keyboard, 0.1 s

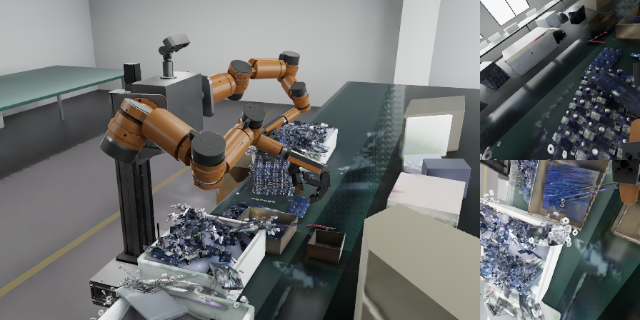R 241 669 1463, -24 97 0, -68 -17 72, 39, tips -95 -77 146, -95 -115 151, -72 -132 148, -38 -90 41, -19 -109 34. L 168 734 2054, 47 81 -35, -51 -8 -86, 16, tips -100 80 144, -97 115 144, -54 104 135, -37 90 43, -18 109 35. Camera 901, 0 34 94, 100 0 0

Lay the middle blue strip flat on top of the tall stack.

R> x1 L> f2 x2
